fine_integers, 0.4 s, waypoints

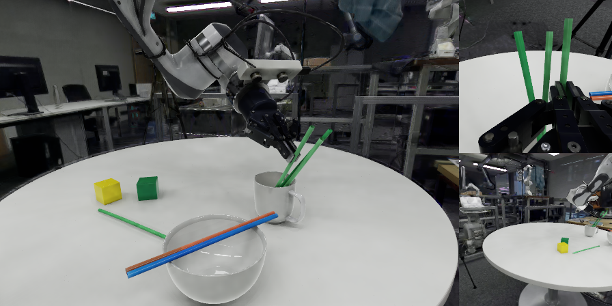R 551 -341 172, -50 -67 -55, -81 59 2, 7. Camera 76 -451 317, 86 43 -28, 44 -90 -2
55097,-34149,17211,9991,-19563,5207,746

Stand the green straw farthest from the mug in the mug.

55286,-34054,16868,10147,-19645,5417,2439
